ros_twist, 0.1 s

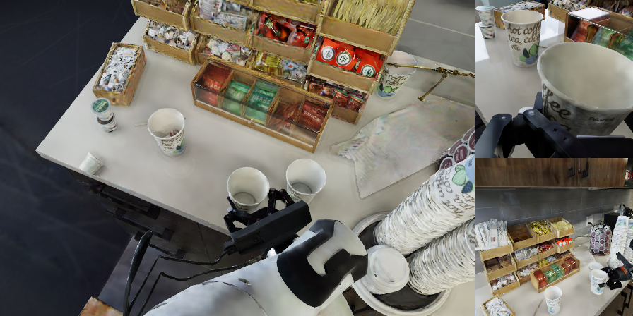R 475 46 107, 56 76 -33, 81 -59 1, 77. Camera 196 -82 848, 41 22 -88, 46 -89 0

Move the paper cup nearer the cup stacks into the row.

twist: {linear: {x: 0.084, y: 0.080, z: 0.000}, angular: {x: -0.06, y: -0.02, z: -0.19}}
gripper: {position: 0.078}
